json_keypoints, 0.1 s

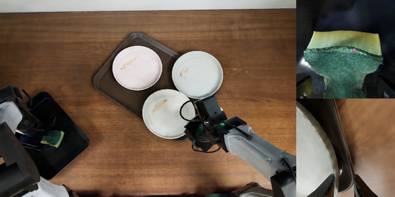R 226 -116 33, 17 30 -94, -73 -60 -32, 22. L 233 359 25, -4 -11 -99, 97 -26 -1, 72. Camera 17 33 921, 36 -2 -93, -2 -100 1
{"right": {"points": [206.1, -151.5, 146.2, 241.8, -103.5, 40.1, 211.2, -128.6, 26.6]}, "left": {"points": [237.6, 372.8, 144.4, 277.0, 347.6, 24.7, 188.3, 371.0, 25.8]}}

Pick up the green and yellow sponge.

{"right": {"points": [206.3, -151.6, 146.5, 241.3, -104.1, 40.2, 212.2, -128.0, 27.3]}, "left": {"points": [237.7, 372.8, 144.4, 275.1, 348.2, 24.8, 190.4, 370.5, 25.8]}}
